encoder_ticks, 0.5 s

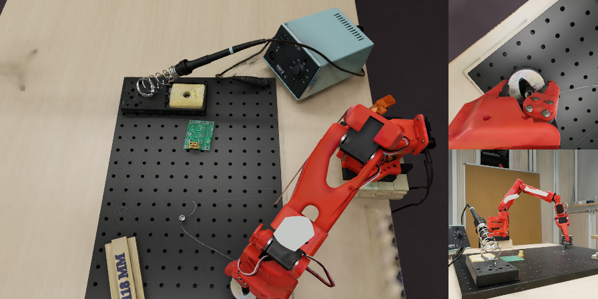R joints -55 36 -13 55 -87, 171 222 32, 14 17 -98, 82 -57 2, 44. Camera 192 279 573, 4 -45 -89, -100 -6 -2
1425,2453,1901,2673,1056,44

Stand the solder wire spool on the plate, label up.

1424,2444,1898,2675,1056,25
